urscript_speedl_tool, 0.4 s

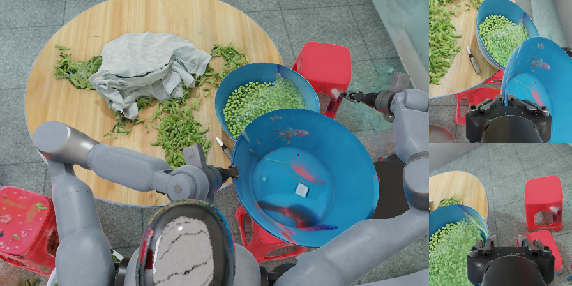R 516 999 692, -23 75 62, 95 30 -1, 45. L 89 925 363, 45 78 43, 84 -54 8, 7. Camera 1206, 2 90 44, 100 -2 0

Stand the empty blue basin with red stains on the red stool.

speedl(in_tool([0.000, 0.000, 0.000, 0.00, 0.00, 0.00]), a=5) # right
rq_move(141) # right
speedl(in_tool([-0.099, 0.083, 0.058, -0.10, -0.15, 0.20]), a=5) # left
rq_move(255) # left
